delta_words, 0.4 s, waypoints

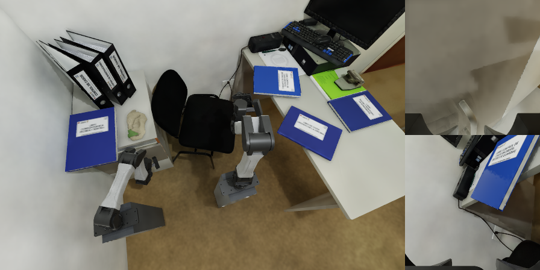R 213 810 612, 43 20 88, 42 82 -39, 63. L -493 1211 335, -57 54 62, 16 81 -56, 36. Camera 906, 0 91 42, 100 0 0

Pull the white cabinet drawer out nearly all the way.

R tipaway 0 close 1 L left 5 down 3 tipaway 0 close 36
